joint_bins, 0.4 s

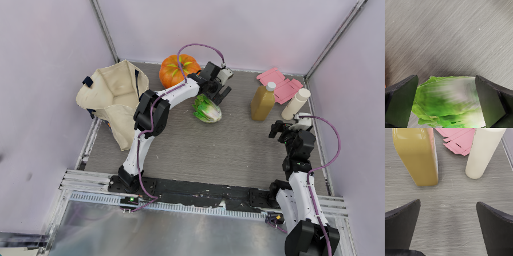R joints -8 38 15 8 -5 -1, 287 -332 148, 97 -6 -25, -6 -100 1, 87. L joints -34 126 106 -27 4 9, 465 -23 107, 51 -45 -73, -70 -71 -5, 87. Camera -196 45 929, 49 3 -87, 9 -100 2

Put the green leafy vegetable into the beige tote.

128 128 128 128 128 128 254 127 129 115 143 125 125 255
